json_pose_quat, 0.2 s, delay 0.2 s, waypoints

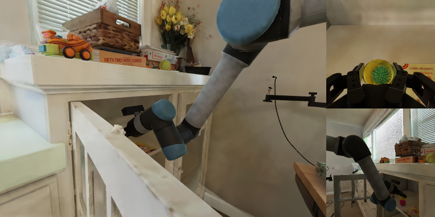R 868 -30 89, 80 -20 -57, -25 -97 0, 52. Camera 446 502 352, 39 -90 -19, -91 -40 5
{"arm": {"position": [0.868, -0.030, 0.089], "rotation": [0.058, 0.878, -0.110, 0.462], "gripper": 0.052}}

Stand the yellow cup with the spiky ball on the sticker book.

{"arm": {"position": [0.851, -0.092, 0.089], "rotation": [0.060, 0.879, -0.110, 0.460], "gripper": 0.012}}
